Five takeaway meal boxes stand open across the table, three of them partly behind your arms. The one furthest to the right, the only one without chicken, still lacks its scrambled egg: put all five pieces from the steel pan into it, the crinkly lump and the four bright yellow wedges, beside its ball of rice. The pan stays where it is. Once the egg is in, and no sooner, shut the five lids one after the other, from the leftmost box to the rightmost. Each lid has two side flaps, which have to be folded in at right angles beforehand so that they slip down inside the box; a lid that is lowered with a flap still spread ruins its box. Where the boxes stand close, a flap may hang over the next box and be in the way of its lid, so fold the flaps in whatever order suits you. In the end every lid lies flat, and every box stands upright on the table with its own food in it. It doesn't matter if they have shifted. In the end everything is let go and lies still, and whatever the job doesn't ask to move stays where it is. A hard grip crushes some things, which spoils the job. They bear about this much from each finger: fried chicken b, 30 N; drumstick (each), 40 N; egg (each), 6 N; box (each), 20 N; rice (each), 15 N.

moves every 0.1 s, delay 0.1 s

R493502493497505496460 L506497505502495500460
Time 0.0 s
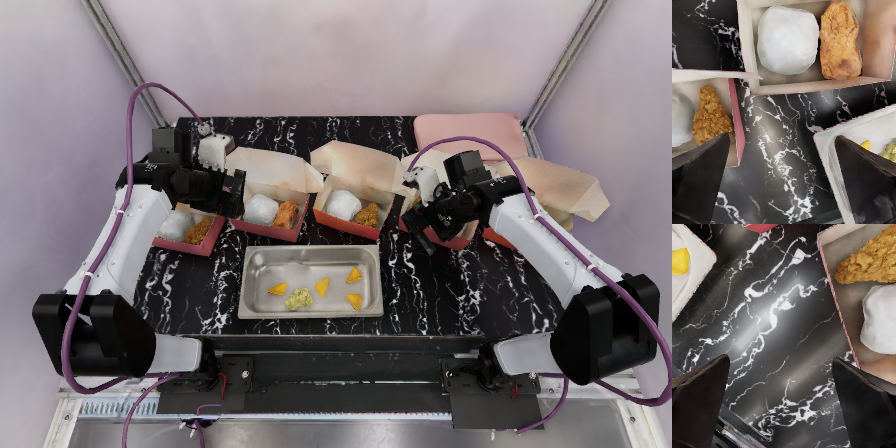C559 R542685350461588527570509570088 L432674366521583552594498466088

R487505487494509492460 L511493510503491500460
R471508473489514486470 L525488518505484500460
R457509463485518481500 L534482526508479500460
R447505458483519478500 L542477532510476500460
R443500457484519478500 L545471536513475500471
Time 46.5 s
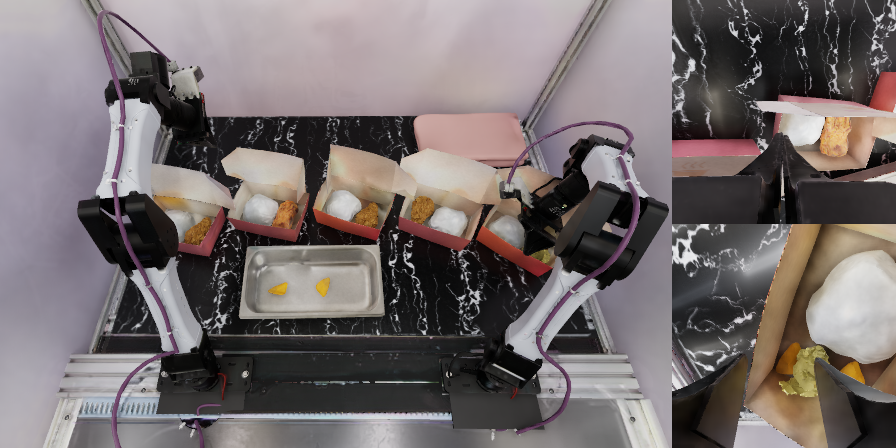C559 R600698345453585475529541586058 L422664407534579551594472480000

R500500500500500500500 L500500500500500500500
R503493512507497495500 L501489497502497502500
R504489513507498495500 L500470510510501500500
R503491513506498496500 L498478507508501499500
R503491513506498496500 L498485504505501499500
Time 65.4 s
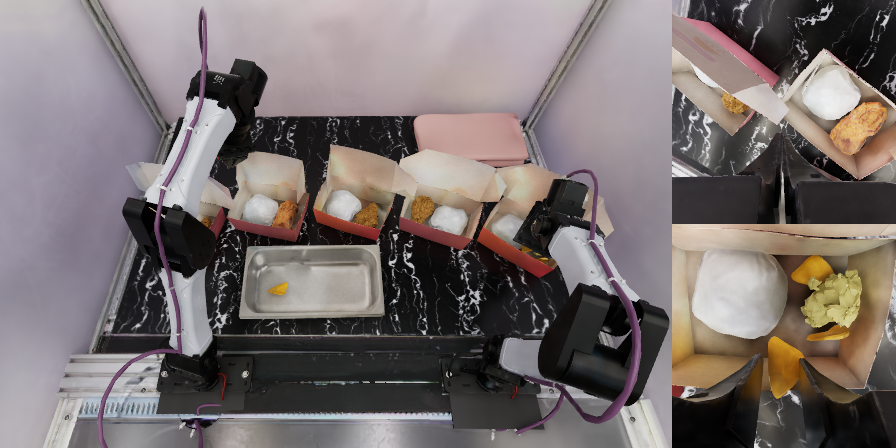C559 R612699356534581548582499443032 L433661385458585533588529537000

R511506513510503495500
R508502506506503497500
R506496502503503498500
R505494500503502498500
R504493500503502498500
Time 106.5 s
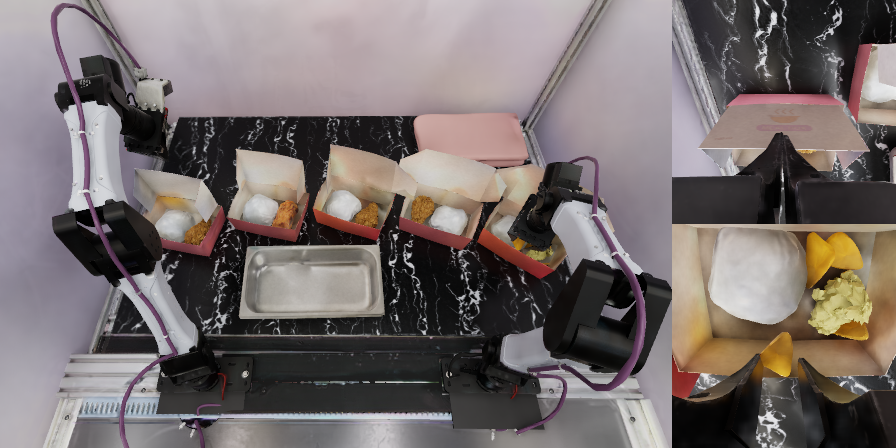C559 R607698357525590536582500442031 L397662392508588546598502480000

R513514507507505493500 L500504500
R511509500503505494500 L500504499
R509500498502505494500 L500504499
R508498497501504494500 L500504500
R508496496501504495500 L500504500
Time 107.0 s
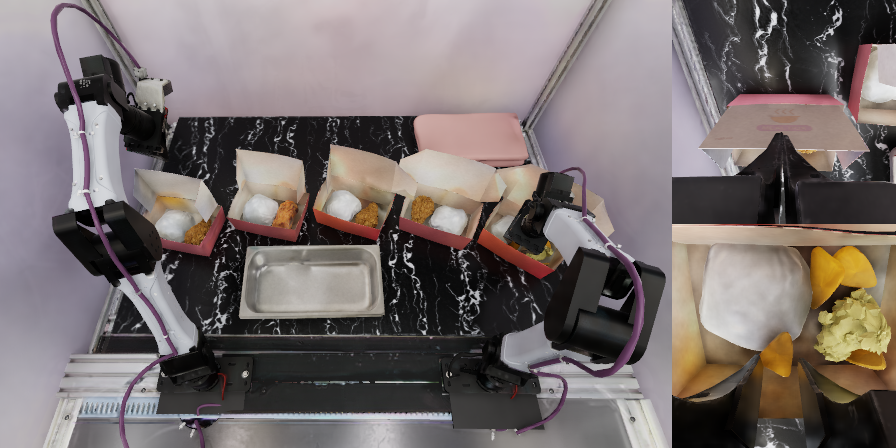C559 R607704358526589537581501441031 L397662392508588546598502480000

R508495496501504495500 L500503500
R508495495501504495500 L500503500
R508495496501504495500 L500503499
R507495496501503495500
R506494496501503496500
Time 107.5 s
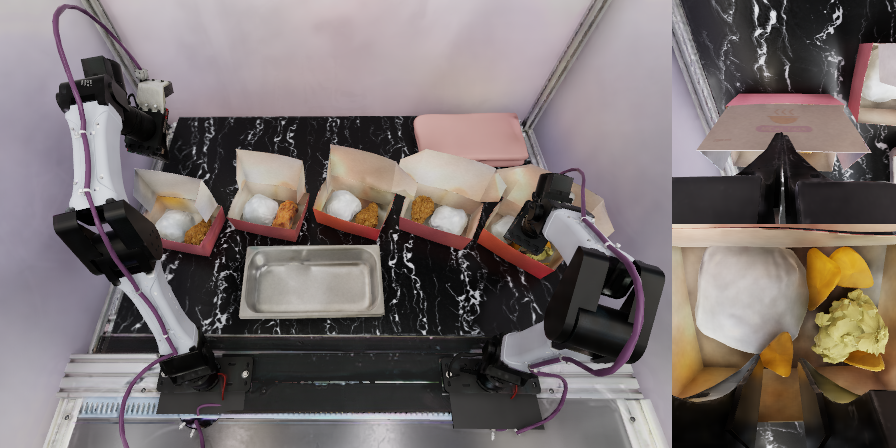C559 R609705358528589536580499440031 L397663392508589545598502480000

R504494497501502497500
R502493499
R501494501
R500496502
R499497503
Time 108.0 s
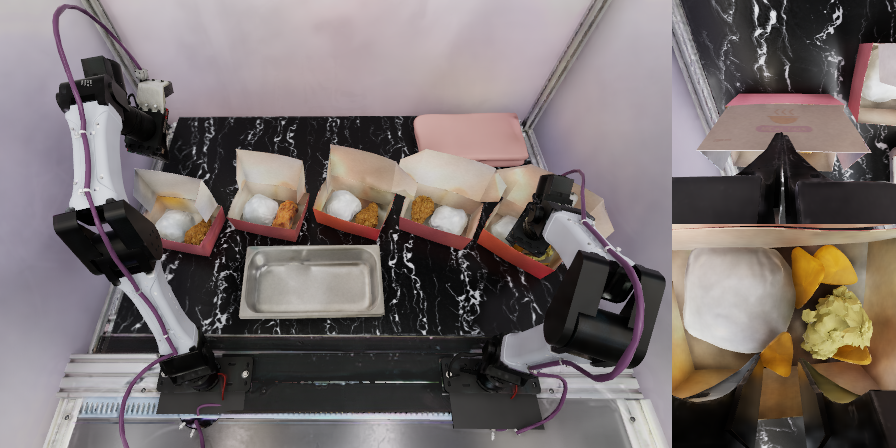C559 R610704356531588535579497438031 L397663392508589545598502480000

R499497503
R499497503
R500498503
R500498503
R500498503
R499499503
R500499503
R500498503
R500498503
R500499503
R500499503
R500498503
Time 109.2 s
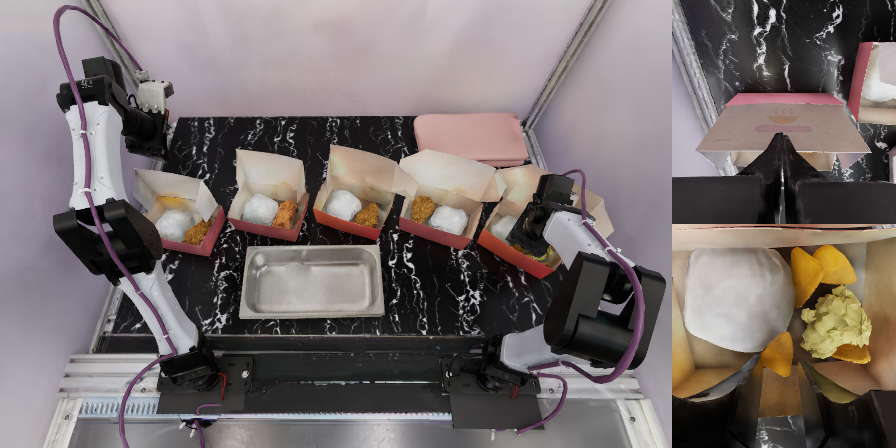C559 R610704356532588536579497438029 L398663392508589545598501480000

R500499503
R500499503
R500499502
hold
hold
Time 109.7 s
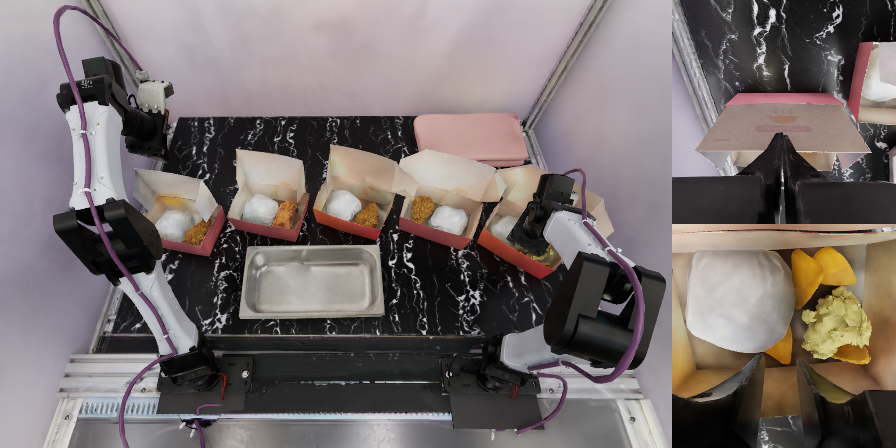C559 R610703357532588536579497438029 L398663392508589545598501480000

hold
hold
R499490497499500500471 L502497502501500500490
R498480493497500501471 L504496503
R493461493495491502483 L502504511504500501500
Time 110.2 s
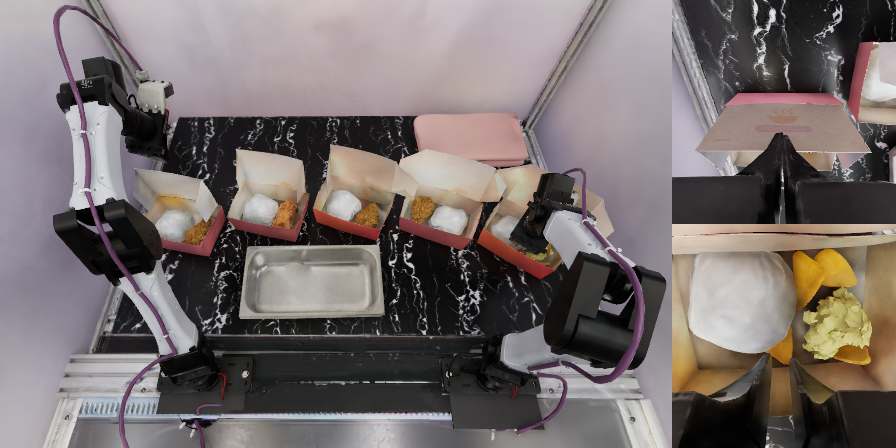C559 R610701357531588536579497438000 L398663392508589545598501480000

R488447491492482504500 L500512520507500502500
R483442503495466503500 L499517510507500502500
R480445512497454503500 L498514499507501502500
R478456516497448503500 L496507482506501502500
R478463519496446503500 L493500473506501502500
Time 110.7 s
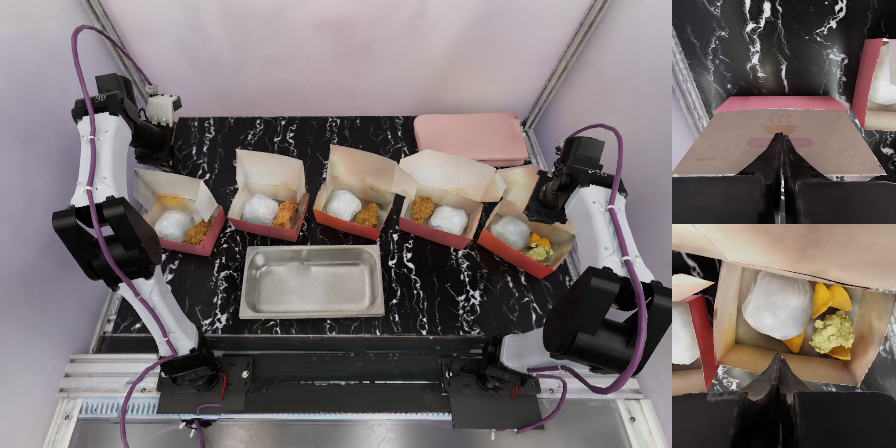C559 R606675366517585550594500467000 L399673389509590543598501478000

R478473523495445503500 L489501470506501502500
R476479525494444503500 L485505470506501501500
R474482525494444504500 L485514473506501501500
R472483524493445505500 L487520475505501501500
R476494530497453503500 L489525481506502502500
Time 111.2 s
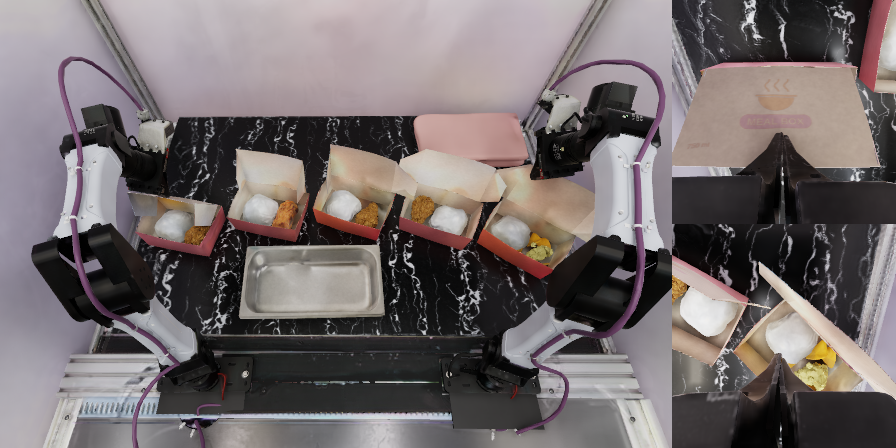C559 R600659382486584553596499527000 L396678373508589545598502479000

R480505536501460501500 L489526486507501502500
R482521522498475502500 L490527492506501502500
R484527513495487503500 L490527496506500501500
R487523502494494503500 L492523502506500501500
R490517498495496503500 L493521504505500501500
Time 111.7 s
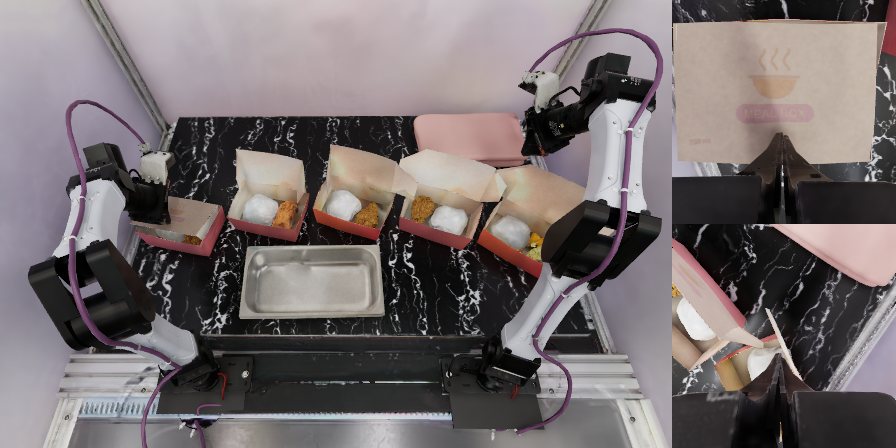C559 R597659392473583549586497552000 L394690364508589545598502479000

R492516498495497503500 L496515503503500500500
R493516497495497503500 L498511501501500500500
R493516497495497503500 L498506501
R493516497495497503500 L498504501
R493515498496497503500 L497501502
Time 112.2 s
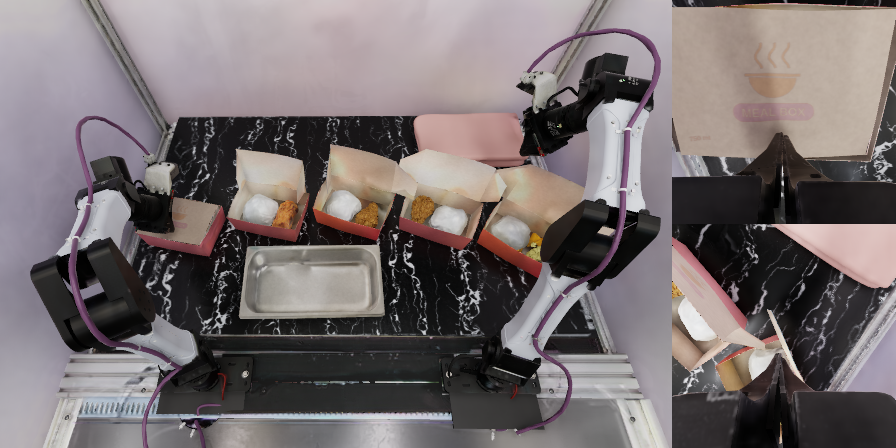C559 R596660392472583548585498552000 L394695364508589545598502479000

R494513498496497503500 L497501502
R496507498498498502500 L497501502
R498501499 L497501502
R499498498 L497501502
R500498498 L499501502
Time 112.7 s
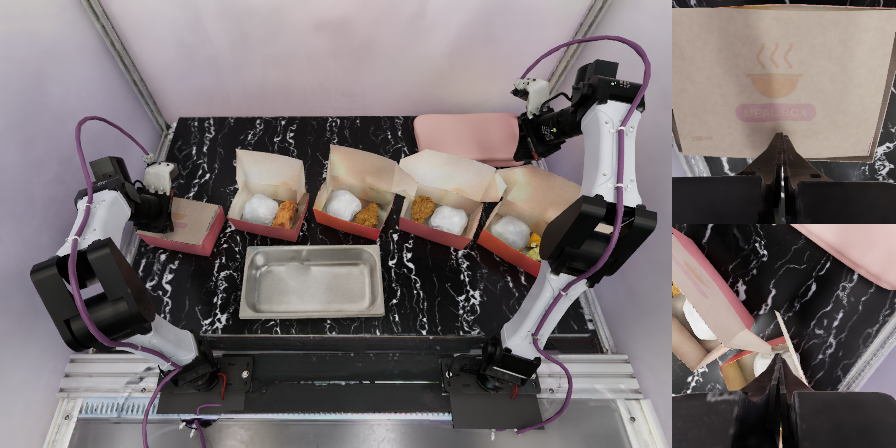C559 R595664392469584545584502554000 L393695364507588546598503479000

R500498498
R500498498 L501502501
R500498498 L501502500
R500497499 L500502500
R500497499 L500502500
R500497499 L500502500
R501497499 L500502500
R501497500 L500502499
R501497500
R501496500
R501497500
R501506508504501498500 L502493497499500499500
R501516516506501497500 L503485495498501498500
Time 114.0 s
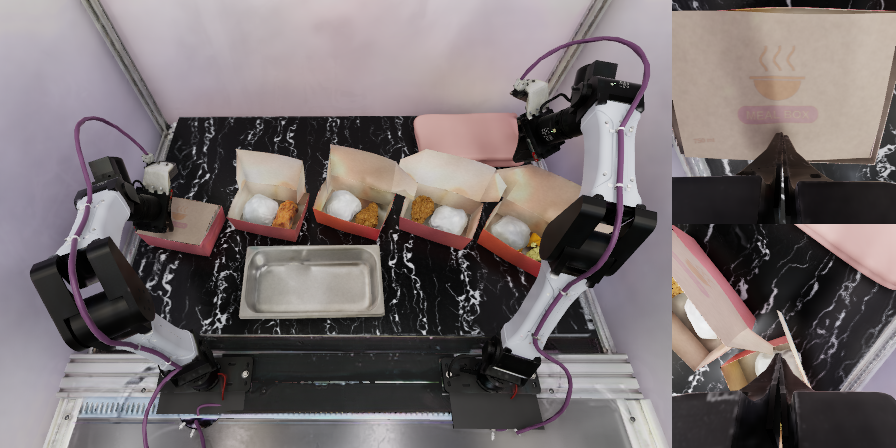C559 R595664391469584544584503554000 L393695364508588547598502479000

R498526519507501497500 L516469502497498497500
R496528523507501497500 L527454511498496497500
R495525518506501497500 L540443524500496499500
R497520512506501497500 L550443528500496499500
R499514502505502497500 L555448529499495500500
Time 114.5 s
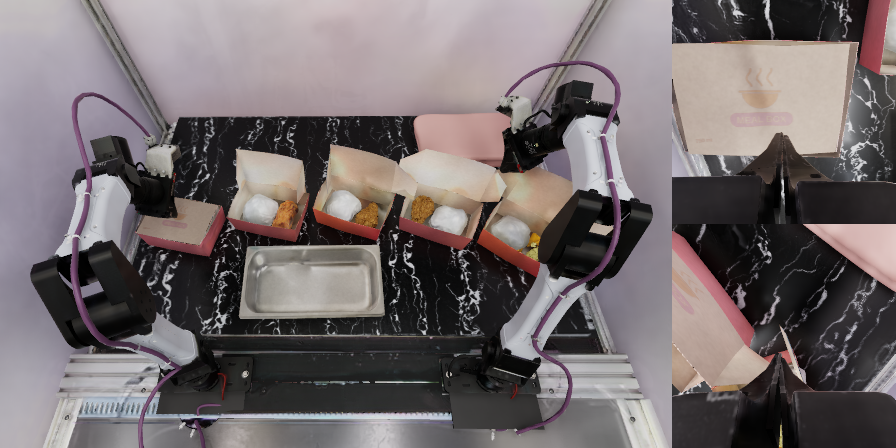C559 R591678393467584543583503556000 L404680371511587548597501477000

R501508494504502498500 L554455531499493500500
R503501493502512501500 L557464532499493500500
R505498494501520504500 L559468532499492501500
R507499494499528507500 L561470532499493501500
R509500494498531509500 L562471531499493502500
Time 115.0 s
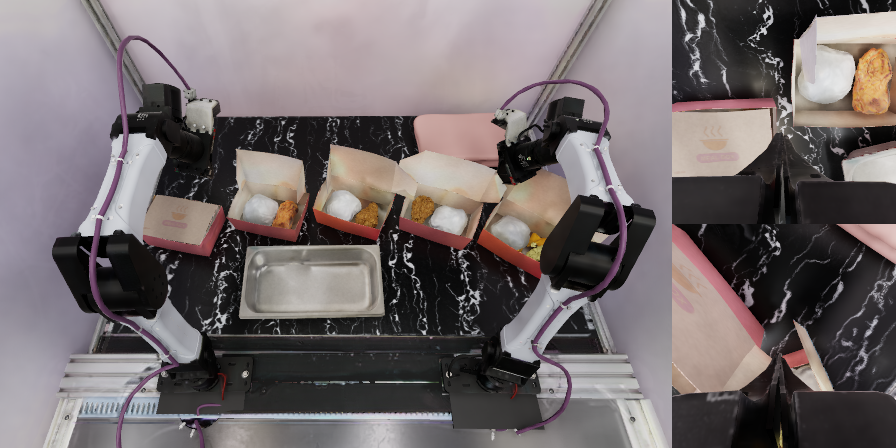C559 R589682388469583545588508547000 L429666387512586550597501475000

R510500496499533508500 L560474530499493502500
R513499497500535506500 L558477527498493502500
R514498498501536502500 L548491534503495501500
R515496499502536500500 L539503540508496500500
R514496500502536498500 L523517532508496500500
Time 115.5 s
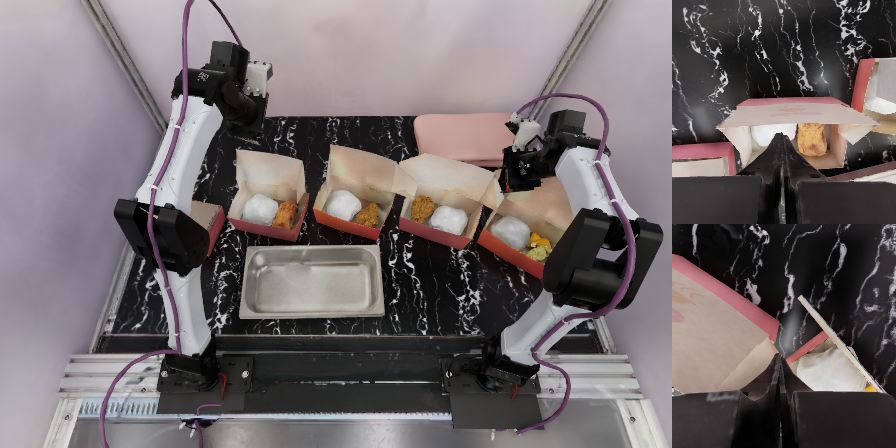C559 R591683384480584551598516512000 L454661402514585551596501472000

R513496500502536497500 L516515533510497499500
R508497500502536497500 L507513518509497499500
R506497499502536497500 L502512505507497500500
R506497498503536497500 L496508485505496500500
R506496498503537497500 L492490473507496500500
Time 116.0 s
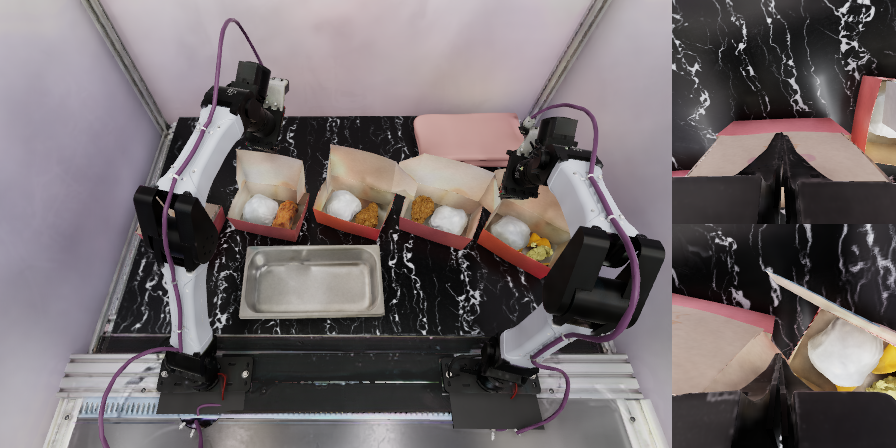C559 R592683381498585553597515480000 L456676406514586550596501472000

R506496498503537497500 L491473468511496499500
R505496498503537497500 L491468468513497499500
R501497501505536499500 L492477470512497499500
R498499502507535502500 L492490470510497499500
R495499505509532506500 L493502473509497500500
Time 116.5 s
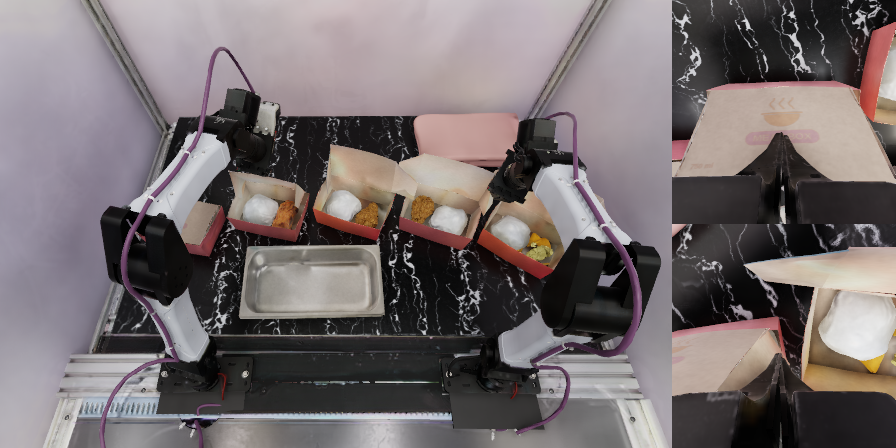C559 R590682380518584551582516445000 L452677388514585551596501473000

R495497509512528508500 L494507474508497500500
R498497509510520505500 L496509481510497499500
R500497507507513501500 L497509487511497499500
R504497507505508498500 L499511493511497499500
R504497507504505498500 L500512498510497499500
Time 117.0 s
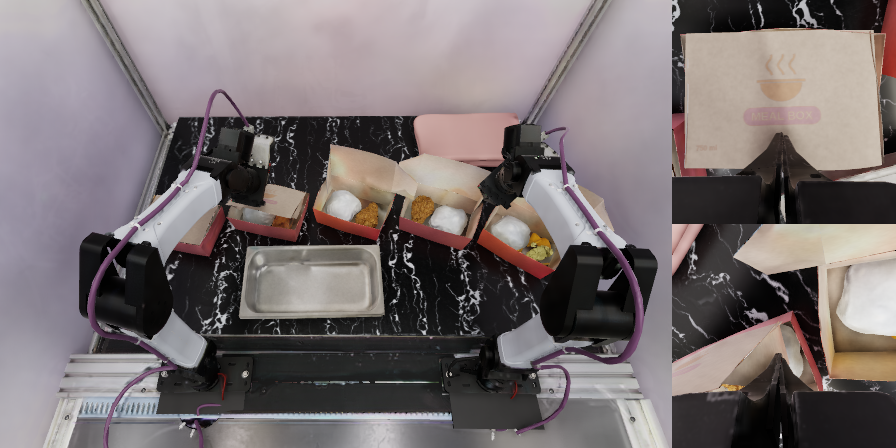C559 R587683380522583551568524431000 L448689376514585551596501473000

R504497507504504498500 L501509503509497499500
R503497507504504498500 L501506505509497499500
R503497507504504498500 L501501504507497500500
R503497507504504498500 L500499500504497501500
R503497506503503498500 L500497500503497501500
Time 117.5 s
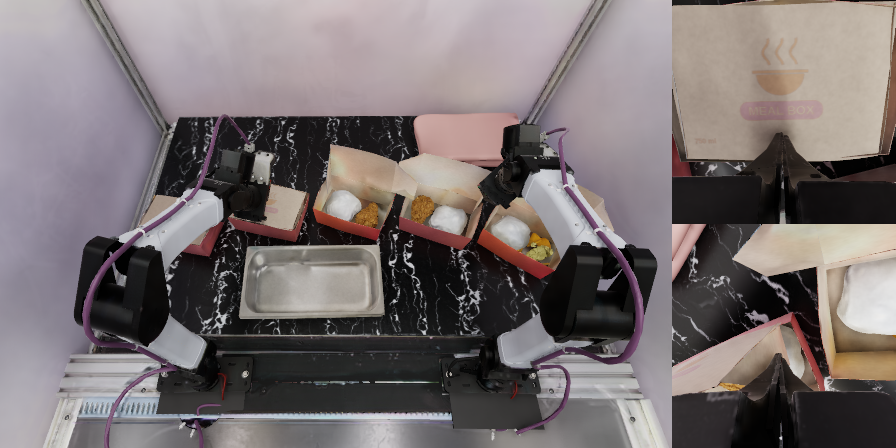C559 R588683380523583551567525430000 L448696374514584553596501472000

R503498505503502498500 L499497499502497501500
R502499503 L499497499502497501500
L499497499502497501500
L499497499502497501500
L500497499502497501500
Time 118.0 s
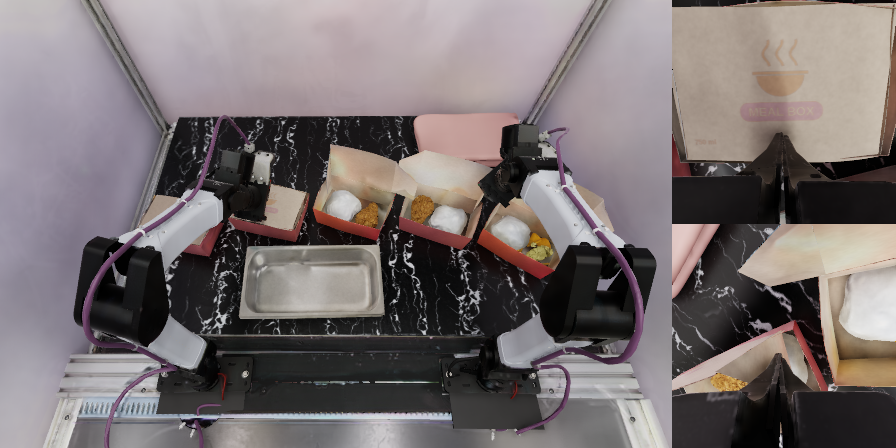C559 R589682382526581553566526429000 L448696374514584553596501473000

L499497499502497501500
L499497499
L499497499
L500497500
L500498500
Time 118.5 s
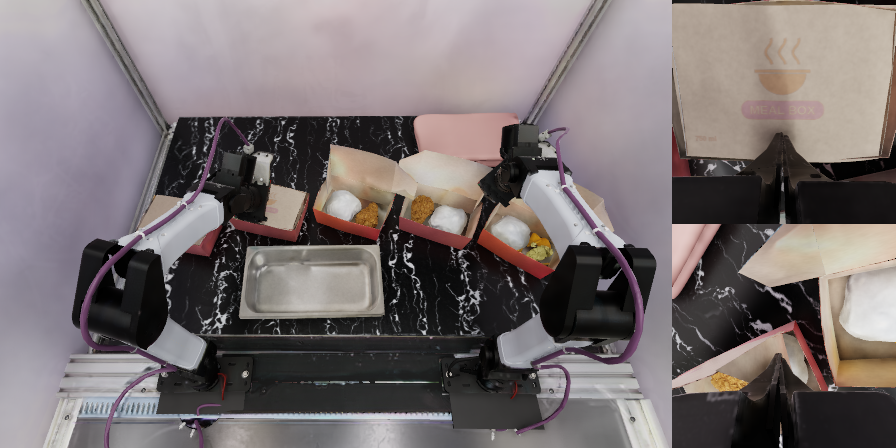C559 R589682382526581553566526429000 L448696374512583554597502475000

L500498500
L500498500
L500498500
hold
hold
hold
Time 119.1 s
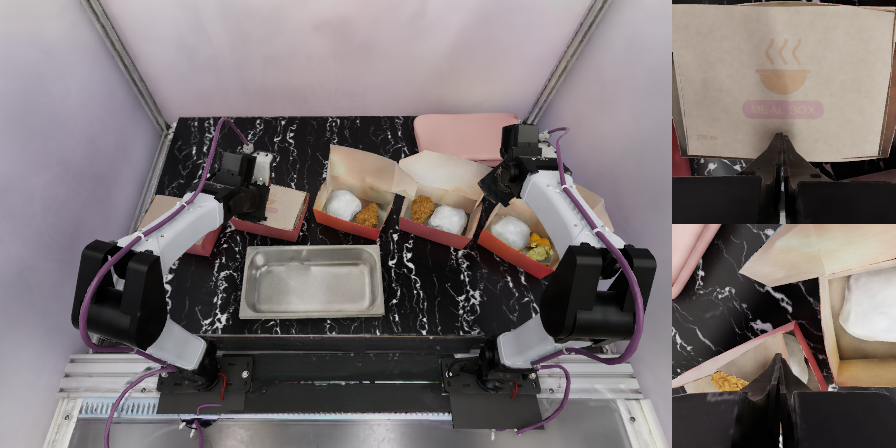C559 R589682382526581553566526429000 L448695374512583555597503476000

hold
R502493496498499501500 L500491497498501501540
R504486492497498501500 L499482495497501501540
R494476489496482497500 L495466482495501501540
R483464490496465493500 L493451472496501501512
R473458494497453490500 L489447456498501501508
R467457496498447490500 L485451445499501500500
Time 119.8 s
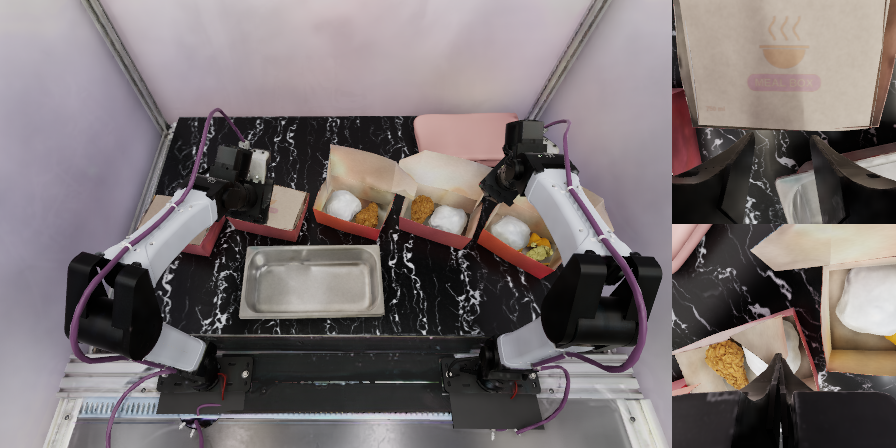C559 R585675379517582555580521444000 L446684367511585552597503476048

R461462495497445490500 L485463440
R459467492496445490500 L484475440495501501500
R460468490496445490500 L489488456496501501500
R460471490495445490500 L494495473498501501500
R461477491493445490500 L498502488
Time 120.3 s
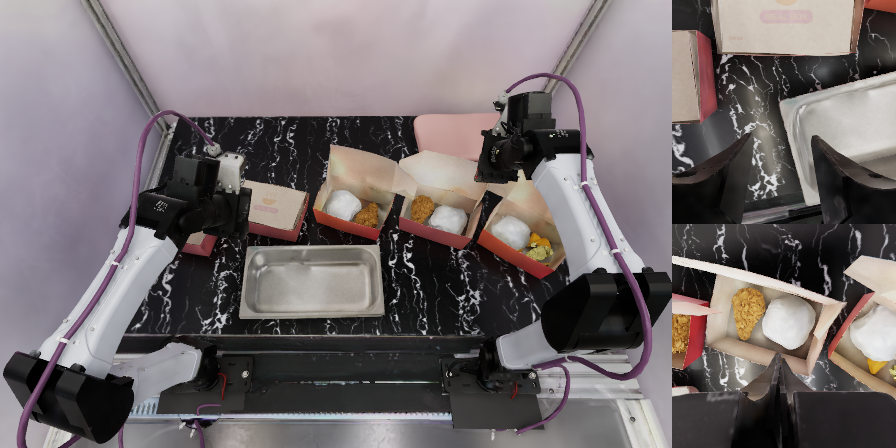C559 R568658378490580559599510503000 L441669349512581557597502476049

R461485492491446490500 L500505496
R460497504494452490500 L500507499497500501500
R459505516497458491500 L500507500497500501500
R464517527500473495500 L500507500497500501500
R471523535502486499500 L501506501
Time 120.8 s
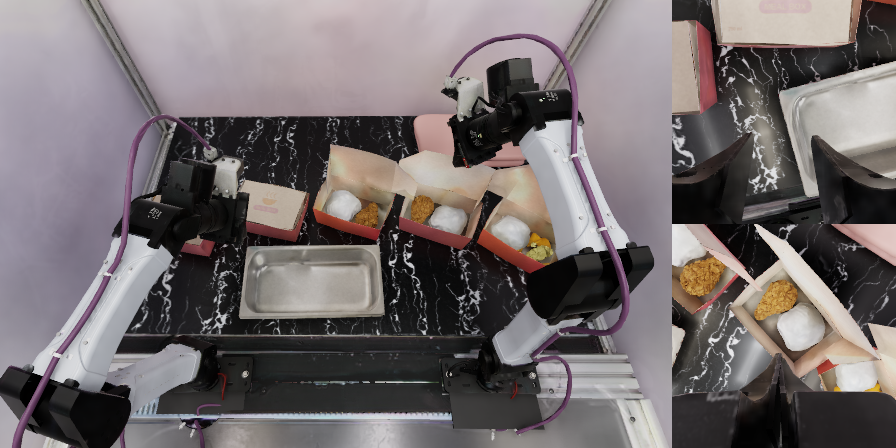C559 R552653380471584547584499555000 L441668347512582557597502475049

R478531533502495502500 L501505501
R481534534502499502500 L501504501
R481540532 L500501500
R480543533
R482545533
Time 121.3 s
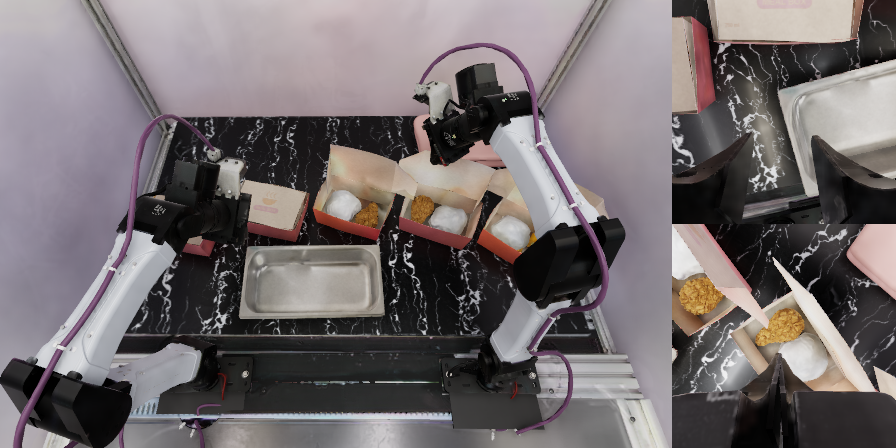C559 R544663389468583546581498559000 L441670348512583555597503475049

R483544532
R485541529
R486538526499501501500
R489532515
R492529506
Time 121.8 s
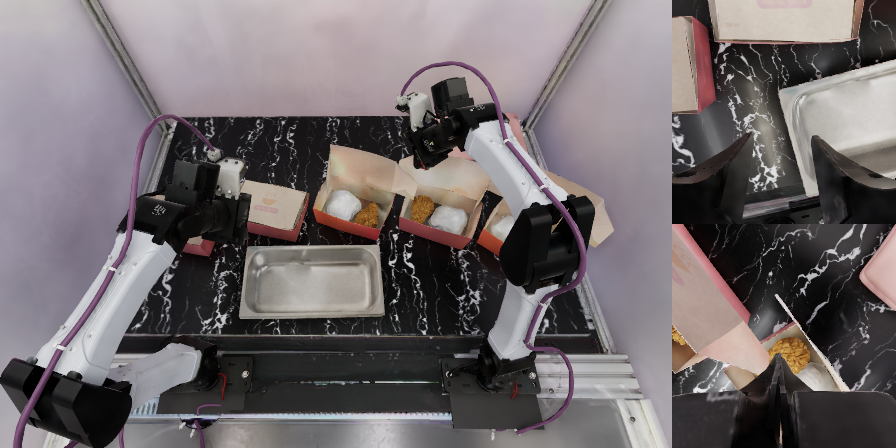C559 R539676396468583546580498560000 L441670348512583555597503475049

R494524496497509504500
R495517491496516506500
R495505490496524509500
R494492491498528511500
R493486494500531513500
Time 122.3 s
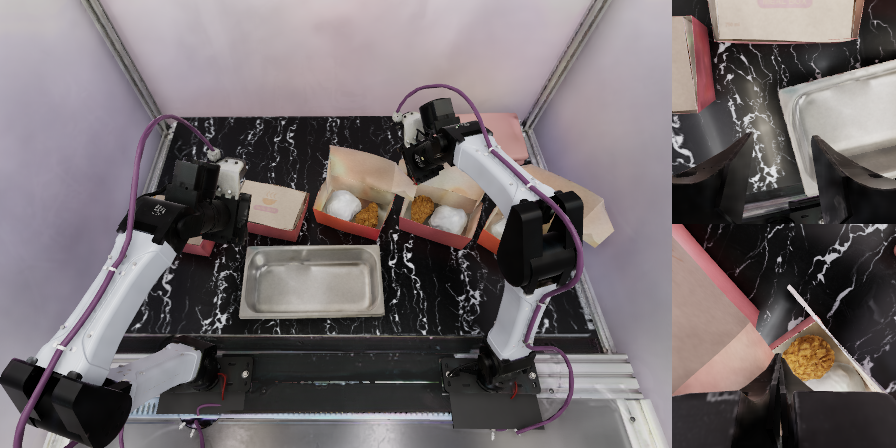C559 R537685391472586543588506547000 L441670348512583555597503475049

R492488495500531513500
R492492497500532513500
R492495499500531513500
R492496500501532513500
R492496501501532513500
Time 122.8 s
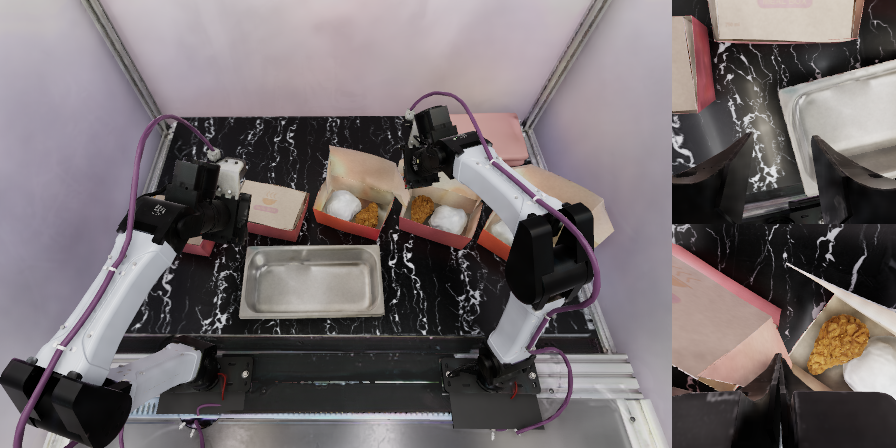C559 R534683388477584550597517518000 L441670348512583555597503475049

R489495503503531515500
R487495505504531517500
R486495507505528518500
R486493510506525518500
R491495508505517512500
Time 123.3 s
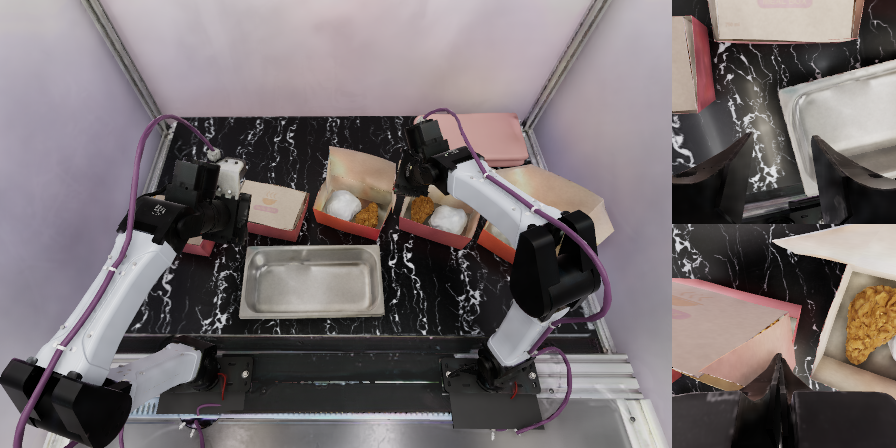C559 R530684386481580557593533484000 L441670348512583555597503475049

R495498503503510507500
R498497503502506503500
R500497503502504502500
R501495505502503501500
R502495505502502501500
